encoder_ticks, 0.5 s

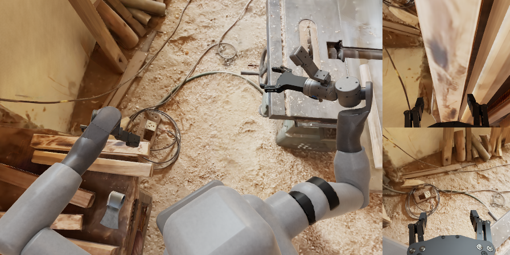R joints -25 42 58 -119 14 56 69, 369 -430 210, 77 31 -56, 39 -92 3, 72. L joints -109 24 124 -87 -3 26 -75, 510 208 90, 23 35 -91, -83 56 0, 72. Camera 118 29 1003, 27 -16 -95, -50 -87 0
1760,2522,2705,699,2210,2682,2832,72,804,2321,3455,1063,2014,2340,1191,72

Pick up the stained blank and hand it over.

1760,2522,2705,699,2210,2682,2832,72,793,2288,3527,1065,1948,2350,1266,63
